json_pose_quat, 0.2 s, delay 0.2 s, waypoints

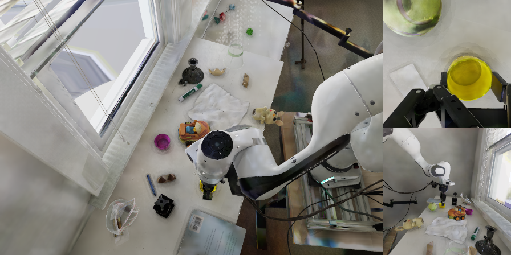R 494 167 36, 1 1 -100, 7 100 1, 57. Camera 533 399 915, 3 -45 -89, -100 -7 0
{"arm": {"position": [0.494, 0.167, 0.036], "rotation": [0.004, 0.033, 0.999, 0.004], "gripper": 0.057}}

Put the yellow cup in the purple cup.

{"arm": {"position": [0.536, 0.132, 0.090], "rotation": [0.003, 0.035, 0.999, 0.002], "gripper": 0.018}}
